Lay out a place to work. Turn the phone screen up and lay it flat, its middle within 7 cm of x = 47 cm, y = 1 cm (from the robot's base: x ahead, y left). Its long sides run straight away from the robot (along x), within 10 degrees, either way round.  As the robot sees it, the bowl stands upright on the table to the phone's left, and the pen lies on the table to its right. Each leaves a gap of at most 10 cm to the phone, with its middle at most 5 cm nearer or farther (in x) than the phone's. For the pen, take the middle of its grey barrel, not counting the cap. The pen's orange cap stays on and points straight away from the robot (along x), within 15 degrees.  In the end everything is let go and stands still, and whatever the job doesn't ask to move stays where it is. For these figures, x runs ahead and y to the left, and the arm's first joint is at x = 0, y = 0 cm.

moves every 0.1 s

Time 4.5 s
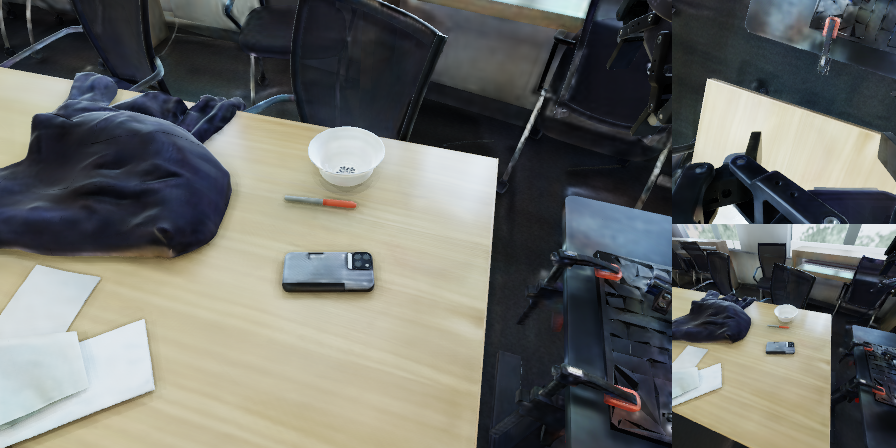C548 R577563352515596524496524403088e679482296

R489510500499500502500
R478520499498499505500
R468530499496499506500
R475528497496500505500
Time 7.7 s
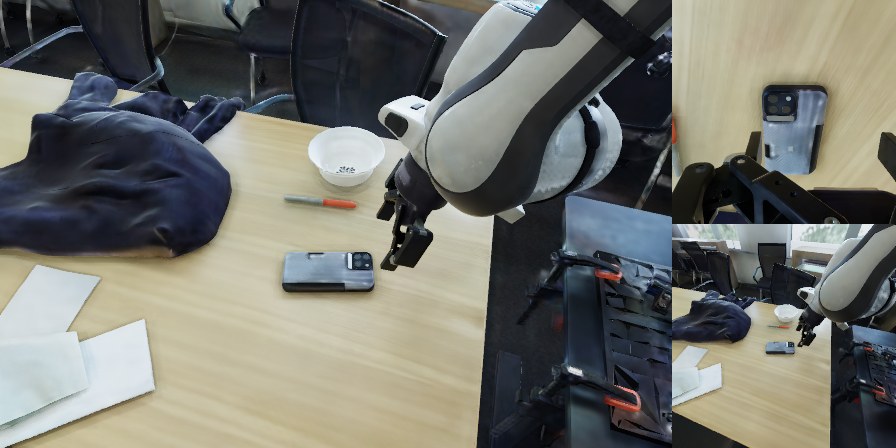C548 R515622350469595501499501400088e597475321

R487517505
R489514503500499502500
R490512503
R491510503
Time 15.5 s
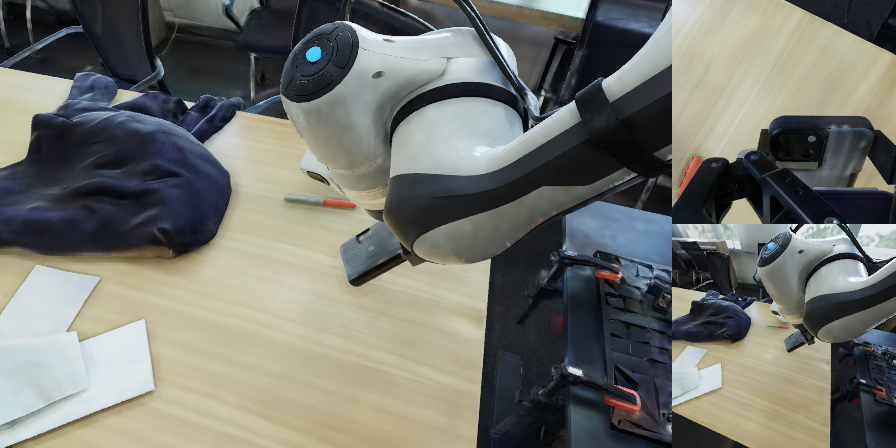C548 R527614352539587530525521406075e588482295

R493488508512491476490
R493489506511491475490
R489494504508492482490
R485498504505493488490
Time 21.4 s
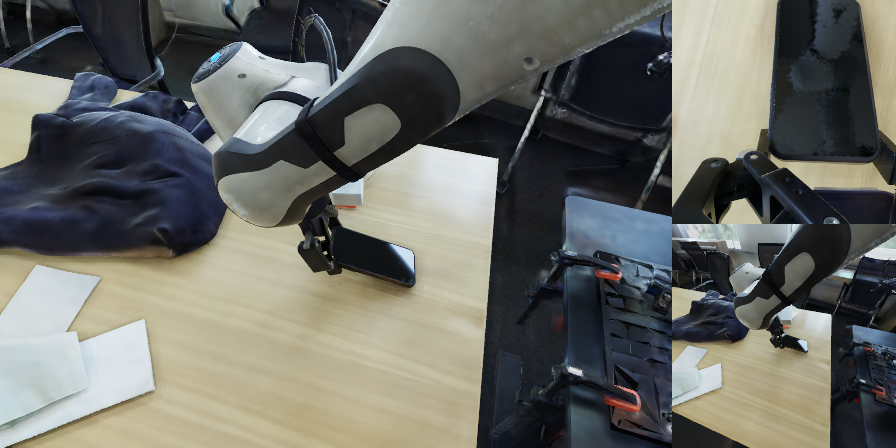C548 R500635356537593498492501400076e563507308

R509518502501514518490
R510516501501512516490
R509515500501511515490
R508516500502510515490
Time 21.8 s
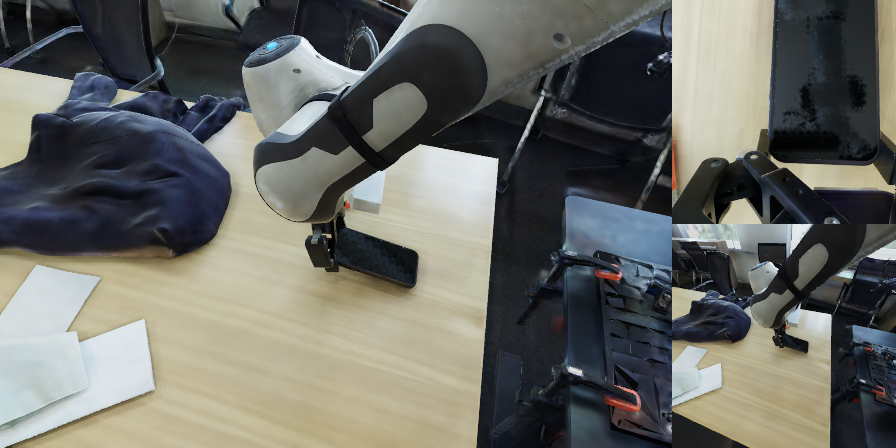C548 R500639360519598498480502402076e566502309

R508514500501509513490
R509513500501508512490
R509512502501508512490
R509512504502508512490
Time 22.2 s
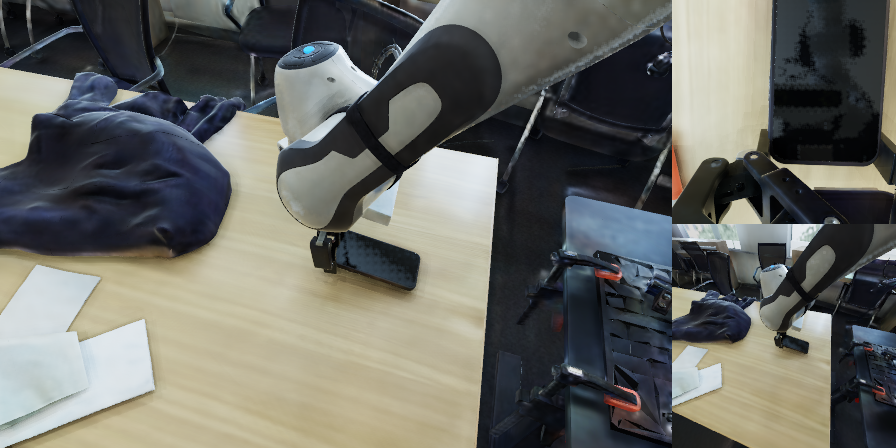C548 R499641361508600499474502403076e567500309

R509511504501507511490
R510509502501506508490
R510507501500504505490
R510506500500503503490
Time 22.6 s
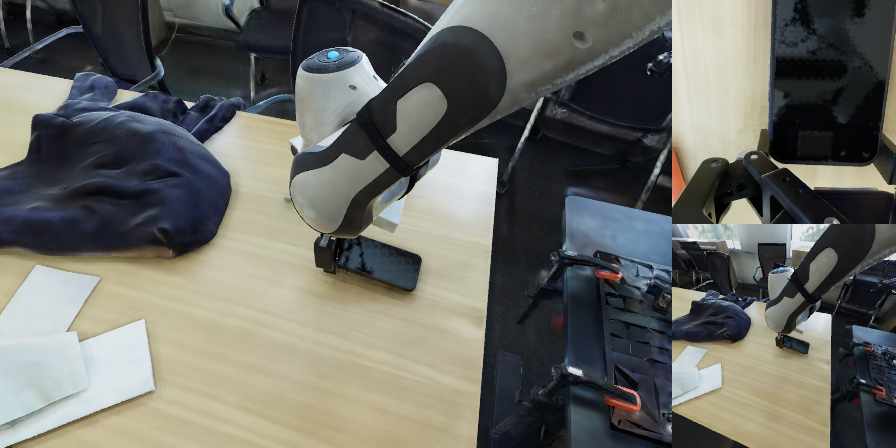C548 R499643361502600500470501404076e568499309

R509505500500502503490
R509504501500502503514
R509504501500502502513
R508504501499502501513
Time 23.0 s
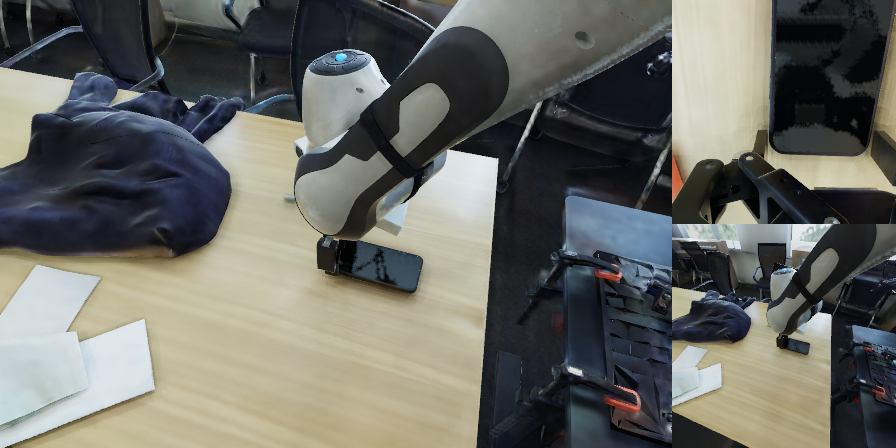C548 R500643361501600500469501405080e568499309

R506502501500501501508
R502500501
hold
hold
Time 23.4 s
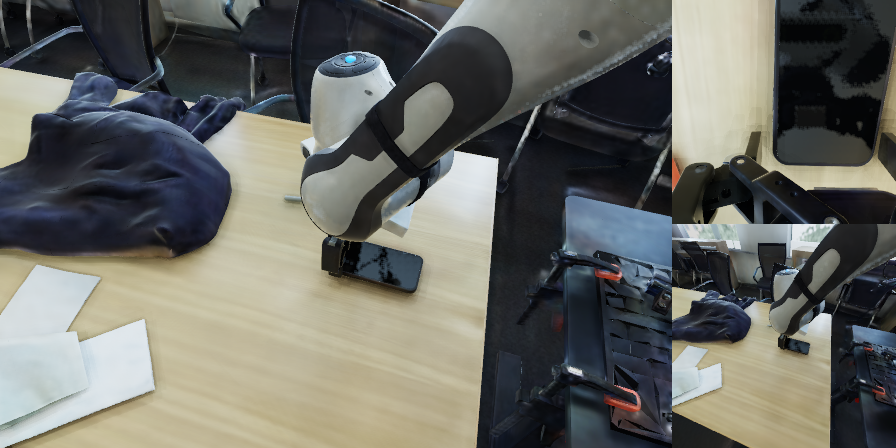C548 R502644361500600500468500405088e569498310

hold
hold
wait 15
R495482505500502498500
R491463509501503497500
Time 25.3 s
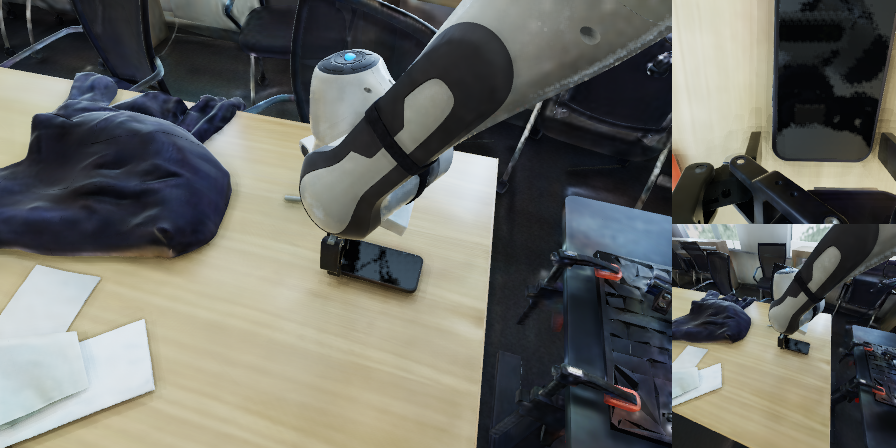C548 R501642362500600500468500405088e569498310

R488454520504509493460
R486450527506515490460
R486458532508520487460
R487469536510522486468
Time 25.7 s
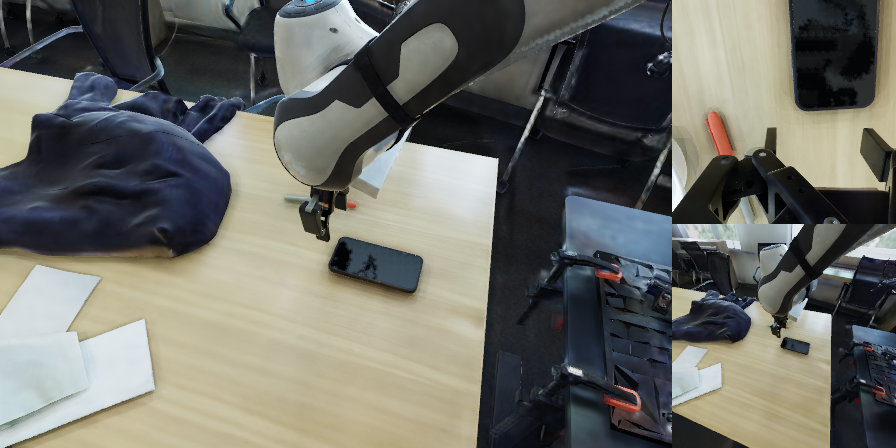C548 R497629369508600503456506410063e570497309

R486478540513522485477
R486484544515522484486
R484486545517521484495
R483486546518521484500
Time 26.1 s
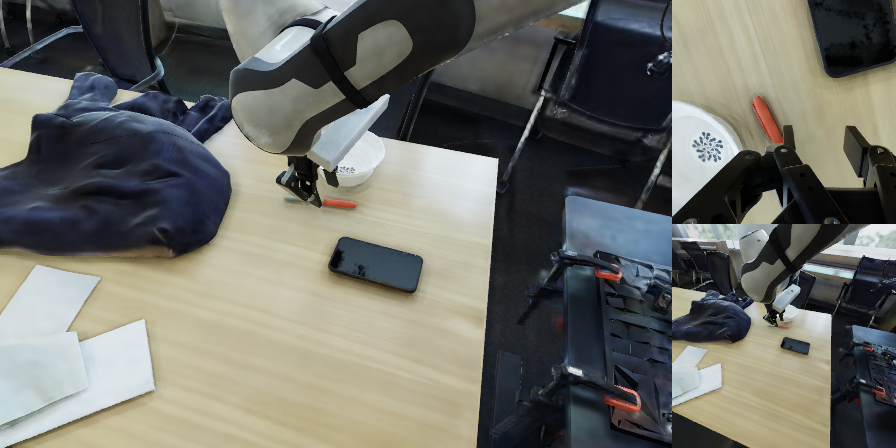C548 R494622379522597509440521423043e565504309

R482485547518521484500
R482484548519521485500
R486489537515515489500
R486490534515514490500
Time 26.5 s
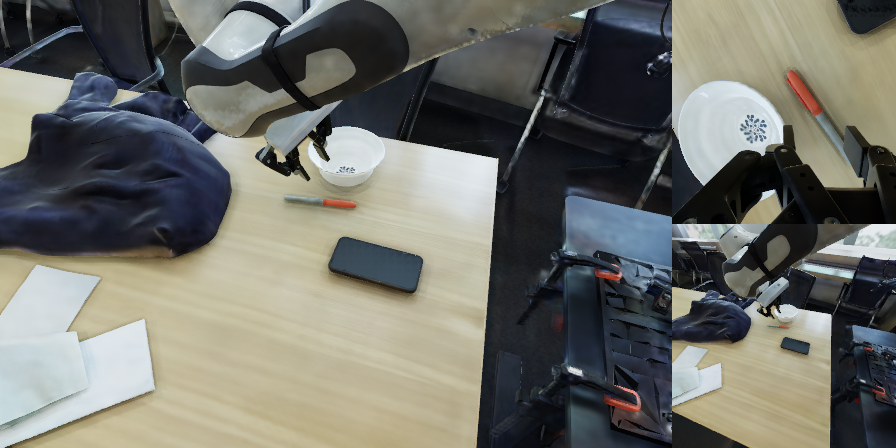C548 R490617390535592515430537438043e559515314

R488490530515513490500
R488488529515512490500
R490491523512509492500
R492497521511507493500
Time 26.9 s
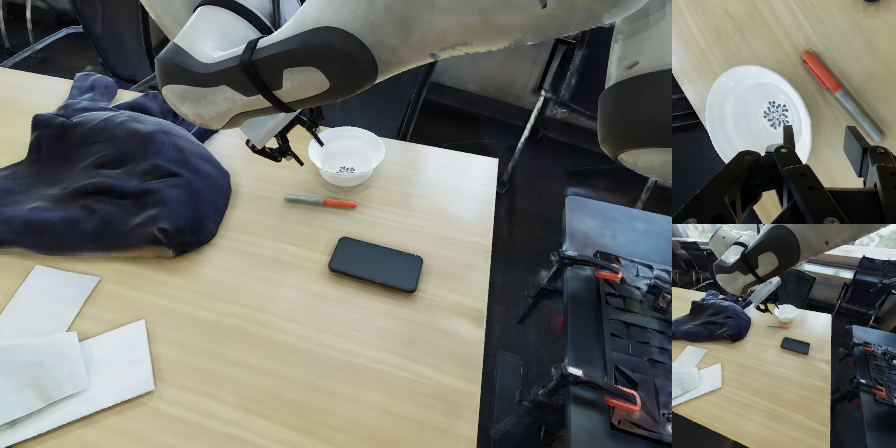C548 R488615397543588519427546449043e556524319

R495502519510506494500
R497504517510506495500
R498504516509505495500
R498503514509505495500
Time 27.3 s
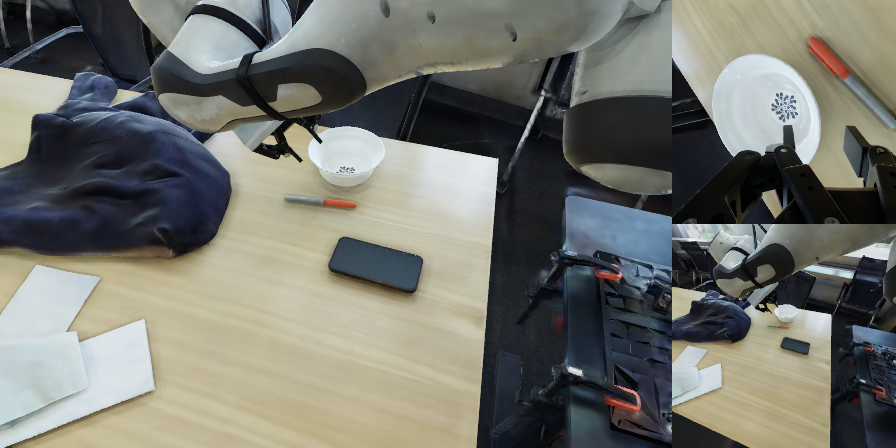C548 R487617401546586521426551455043e555530324

R498502513509505495500
R498502513509505495500
R499502511508504496500
R499501508507502496500
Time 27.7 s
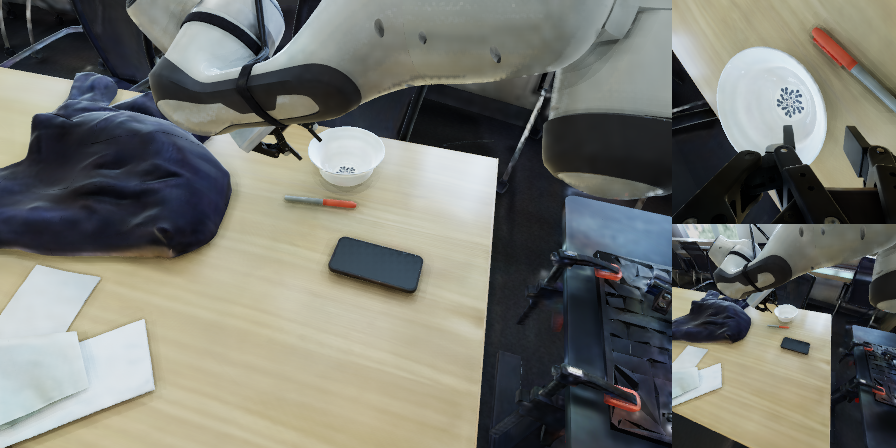C548 R487618403549584522426554460043e554535327

R499500505506501497500
R499498503505501497500
R500497502505501497500
R500496503505501497500
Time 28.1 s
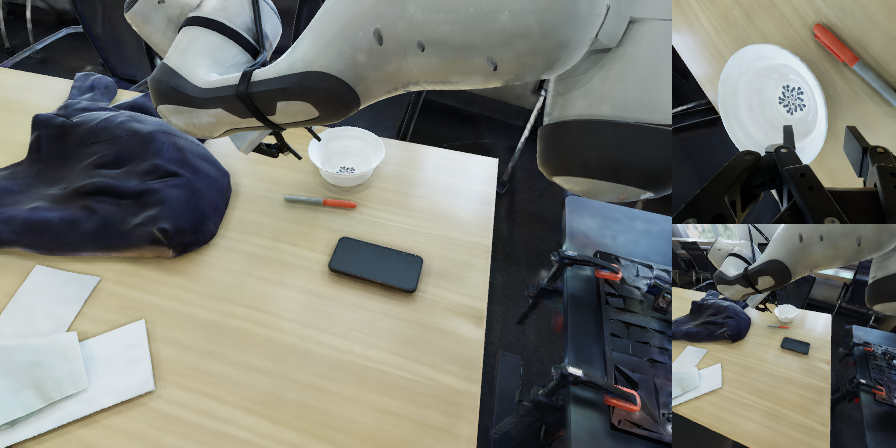C548 R487618404550584523426555461043e554536328

R500498503504501498500
hold
hold
hold
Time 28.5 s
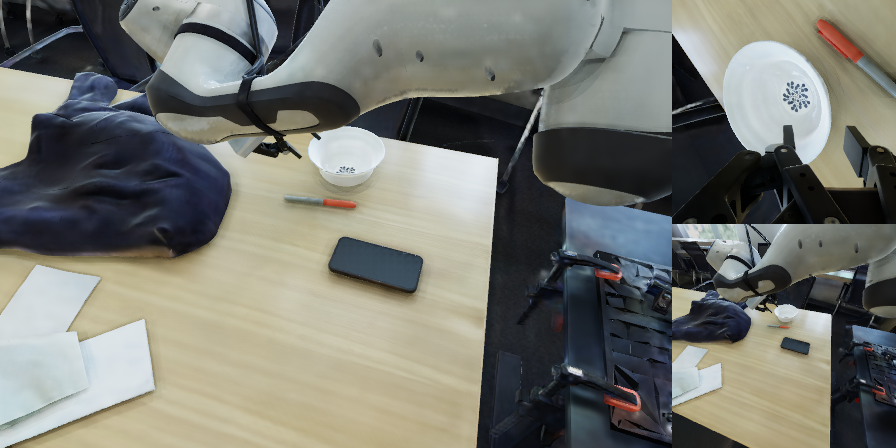C548 R487618405552582526427558463043e554538329

hold
hold
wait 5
R504514501
R508528504
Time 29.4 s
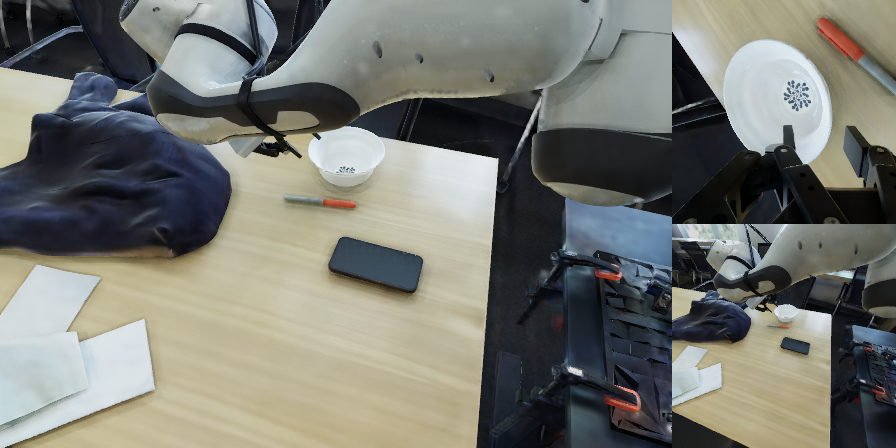C548 R487618405552581526427558464043e554539329

R509533505
R508537505
R507535504
R505528503
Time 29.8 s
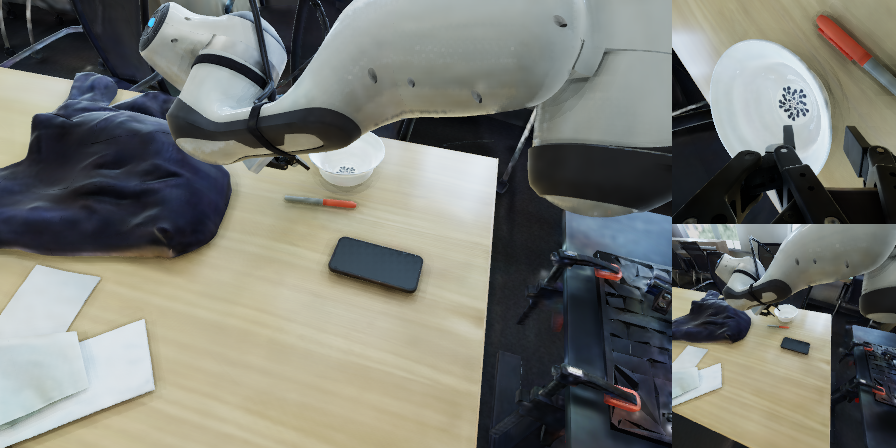C548 R490627407553580526428559463043e554542329

R504522502
R502515500
R500510499
R499507498
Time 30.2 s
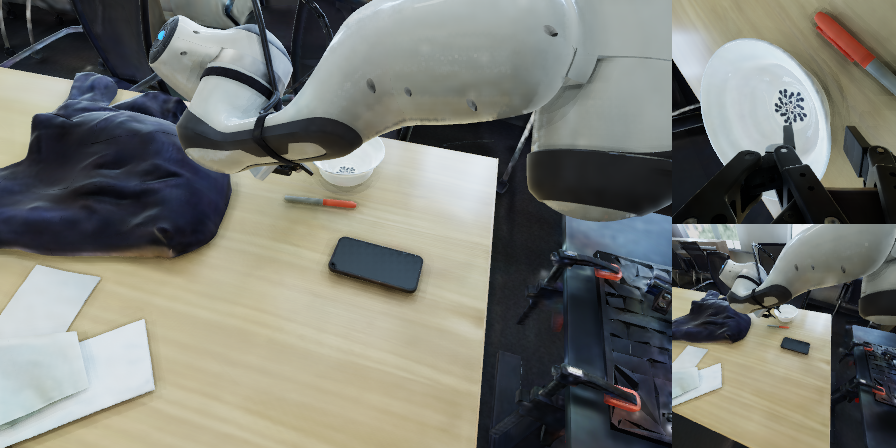C548 R491630407553580526428559463043e554543329

R498505498
R498505498499500503460
R498505498499500503460
R500504498499501502460
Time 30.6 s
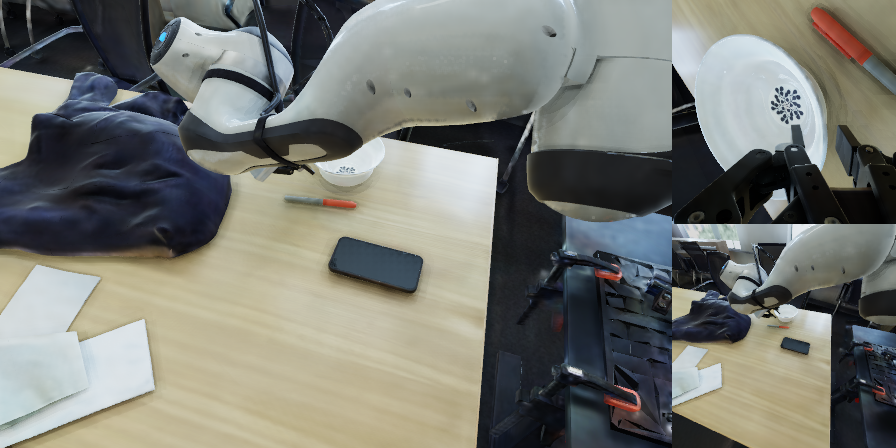C548 R491632408552581527428559463027e554543329

R501502497499501501468
R500499496499501501477
R500498497499501501486
R500498497499500501494
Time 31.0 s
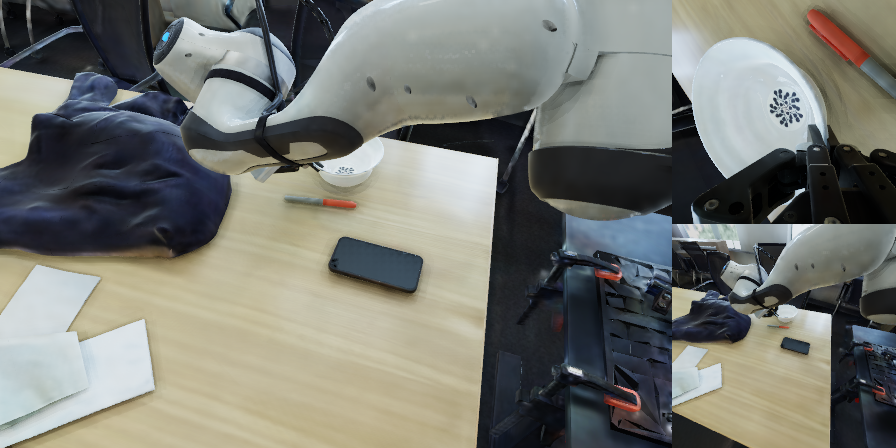C548 R491632407551582526427557463006e554542329

R500498498500500500494
R500499499500500500494
hold
hold
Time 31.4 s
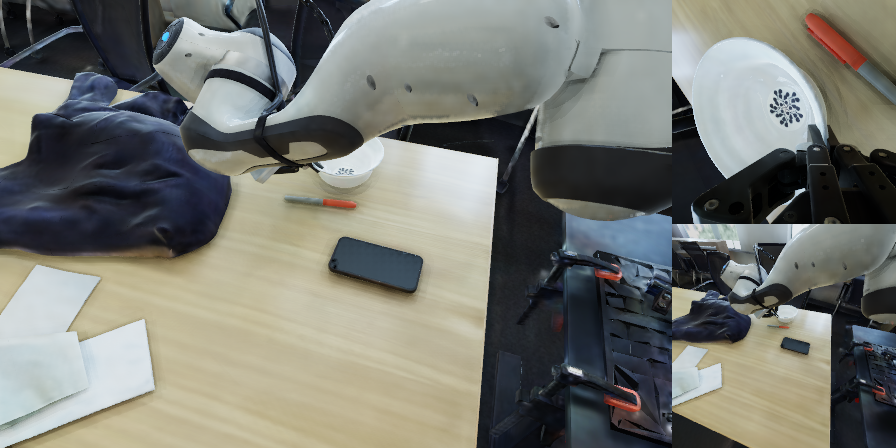C548 R491632407551582526427557463006e554541328

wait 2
R501481498500502500494
R501463494500504501494
R501464494500504501494
R503472494
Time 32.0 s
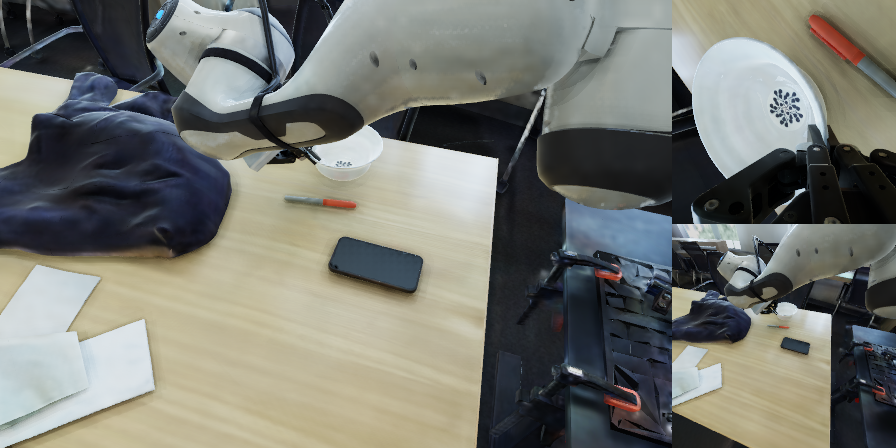C548 R490627406550583525425556465006e554538328

R505484495
R507495497
R507499499501501497494
R505499500
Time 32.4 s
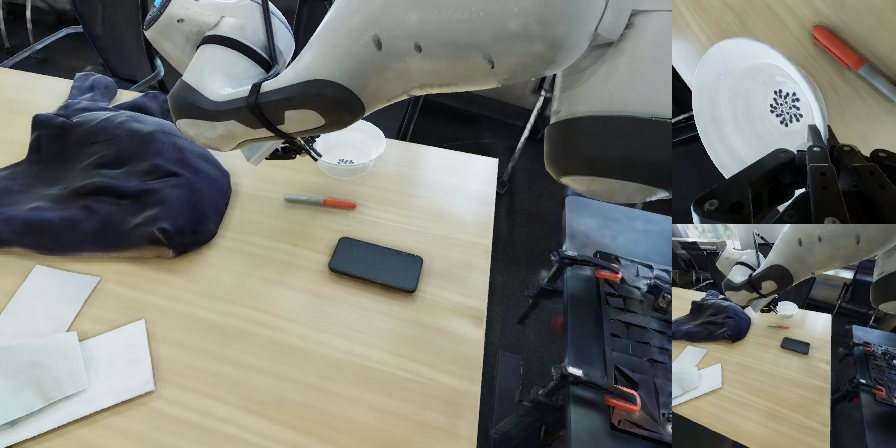C548 R491624405550583523424555465006e554535327

R502497502
R500497503
R499498503
R499499503
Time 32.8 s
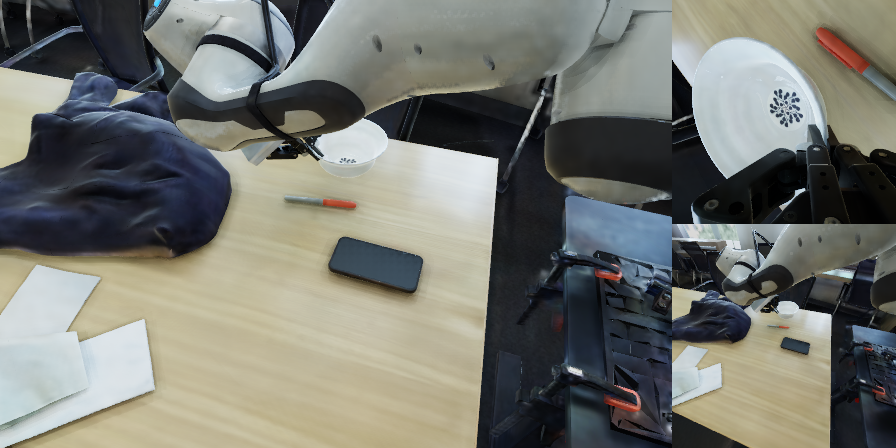C548 R491623405551583523424556466006e554535326

R499499502
R499500502
R498500501
R498500501
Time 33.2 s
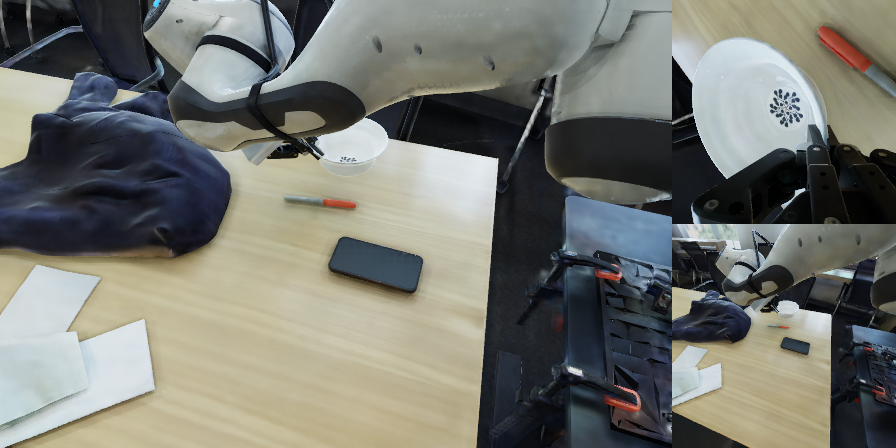C548 R491623405551583524425556466006e554535326

R498501501
hold
hold
hold
hold
